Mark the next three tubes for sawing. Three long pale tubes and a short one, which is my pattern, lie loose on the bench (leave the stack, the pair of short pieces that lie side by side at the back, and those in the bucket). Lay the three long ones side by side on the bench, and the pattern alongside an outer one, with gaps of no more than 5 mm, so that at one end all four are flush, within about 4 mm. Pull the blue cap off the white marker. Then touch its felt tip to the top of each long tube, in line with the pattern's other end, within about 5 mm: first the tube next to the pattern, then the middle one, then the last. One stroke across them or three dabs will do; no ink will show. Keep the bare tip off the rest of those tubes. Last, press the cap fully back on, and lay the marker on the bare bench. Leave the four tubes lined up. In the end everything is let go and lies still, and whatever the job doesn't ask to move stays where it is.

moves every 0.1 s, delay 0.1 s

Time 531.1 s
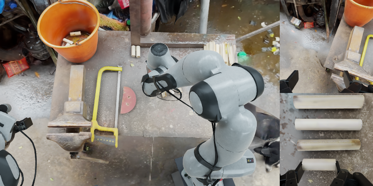C571 R521838378498600497523498403064e565686314 L390745304488588545595497532090e449701165

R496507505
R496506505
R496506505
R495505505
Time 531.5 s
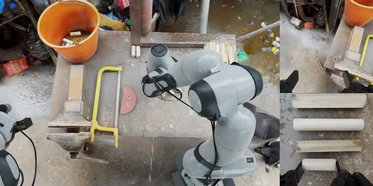C571 R521840378498600497523498403064e565687316 L390745304488588545595497532090e449701165

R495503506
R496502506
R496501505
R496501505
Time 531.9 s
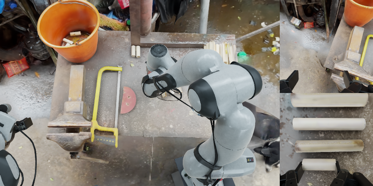C571 R520841378498600497523498403064e565687316 L390745304488588545595497532090e449701165

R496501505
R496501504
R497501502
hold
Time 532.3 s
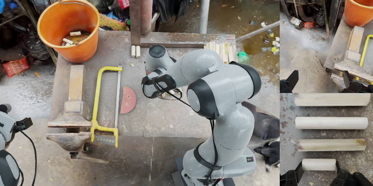C571 R520841379499600499523499403064e564687317 L390745304488588545595497532090e449701165

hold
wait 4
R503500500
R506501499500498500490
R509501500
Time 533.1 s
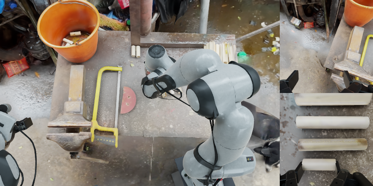C571 R519841380500600499523499403064e564688317 L390745304488588545595497532090e449701165

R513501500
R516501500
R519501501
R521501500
